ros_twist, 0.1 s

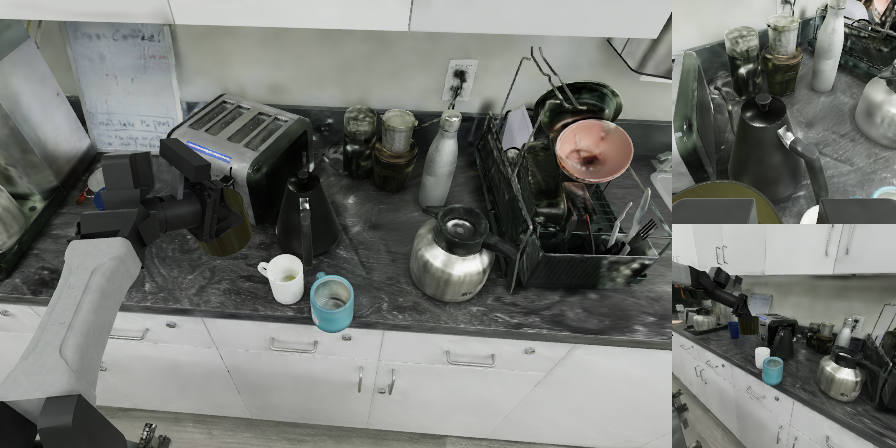R 422 34 417, 79 -47 -40, -50 -87 3, 6. Camera -2 -255 944, 65 16 -74, 24 -97 0

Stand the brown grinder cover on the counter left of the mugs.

twist: {linear: {x: -0.012, y: 0.066, z: -0.037}, angular: {x: 0.01, y: -0.04, z: 0.00}}
gripper: {position: 0.000}
